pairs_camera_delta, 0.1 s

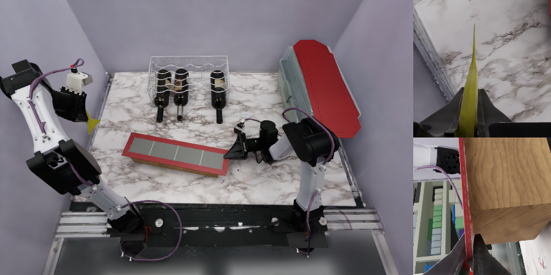R 80 72 859, -99 11 3, 8 50 86, 5. L -436 -75 754, 20 2 98, 92 34 -19, 7. Camera 852, 0 -49 -87

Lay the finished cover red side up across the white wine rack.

R: position x=+0 y=-18 z=-34 rotation rx=+0.7 ry=-3.6 rz=+1.7 grip=-5 | L: position x=+0 y=+0 z=+1 rotation rx=+0.0 ry=+0.3 rz=-0.2 grip=-7
